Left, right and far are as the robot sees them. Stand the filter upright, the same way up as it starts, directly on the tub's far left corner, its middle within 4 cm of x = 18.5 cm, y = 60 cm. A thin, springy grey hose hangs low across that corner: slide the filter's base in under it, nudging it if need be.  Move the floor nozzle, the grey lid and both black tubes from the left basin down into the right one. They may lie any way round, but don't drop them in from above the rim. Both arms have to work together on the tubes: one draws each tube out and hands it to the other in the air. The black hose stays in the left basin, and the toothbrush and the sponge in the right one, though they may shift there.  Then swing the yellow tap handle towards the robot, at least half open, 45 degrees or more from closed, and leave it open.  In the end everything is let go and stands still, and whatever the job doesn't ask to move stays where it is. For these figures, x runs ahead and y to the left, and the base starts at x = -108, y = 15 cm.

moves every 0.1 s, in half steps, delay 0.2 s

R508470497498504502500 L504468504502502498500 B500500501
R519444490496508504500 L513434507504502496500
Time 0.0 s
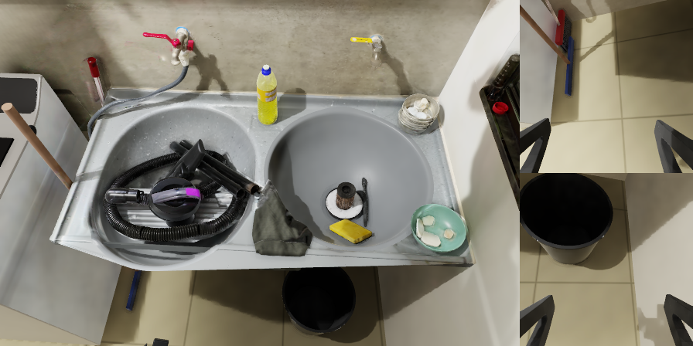C557 R565824281521569569597478492090e542766167 L419818299491566575597523491090e421765180

R529410489499512506500 L517400512505504493500
R539398484499516506500 L516384515507504491500
R534394483497516506500 L512378517507504491500
R532396483497516508500 L514380515507504491500
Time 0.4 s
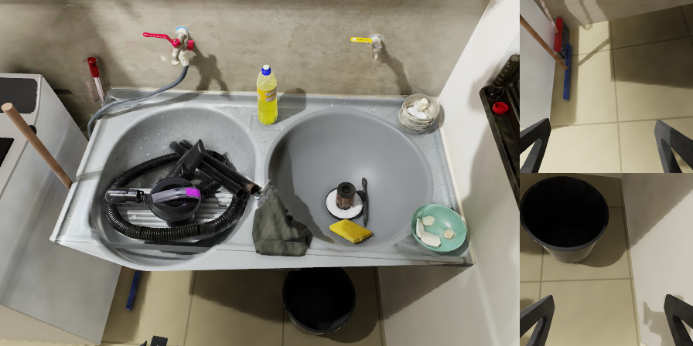C557 R569808279522572566598483486090e543766167 L422802300495564577598519490090e420765180

R535390489499516508500e497492528 L515380515507504493500
R535386491499516506500 L515380515507504493500
R525390491499512508500 L518378516507506491500
R531388489499514508500 L518376516507506491500
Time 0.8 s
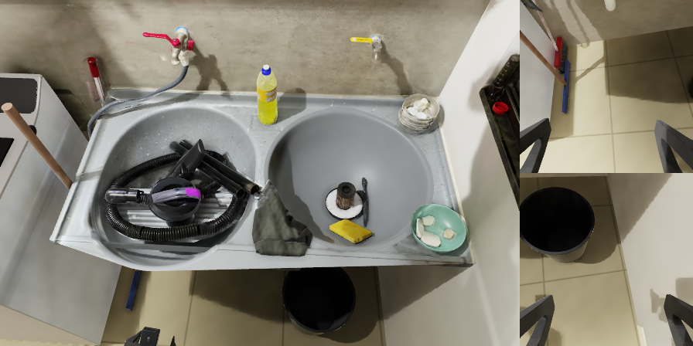C557 R575788276525575561596487477090e545763172 L425778303500561579598515488090e418762185

R529388489499514508500 L518374516509504491500
R527390493505510508500 L520374516509504491500
R527430489496510502500 L515426509505504493500
R535430487500510500500 L515420507503504494500
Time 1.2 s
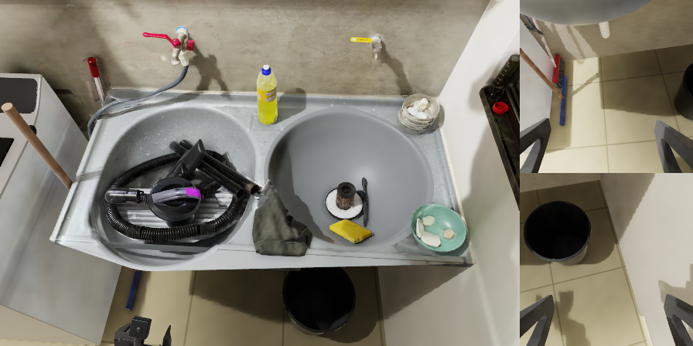C557 R578765275524575561595495470090e547757179 L428755306506556582599510486090e417756191

R513454489496506504500 L510444503
R509470489492506505500 L504462504
R513446491498506504500 L511432507504502496500
R515450486492508505500 L510450501
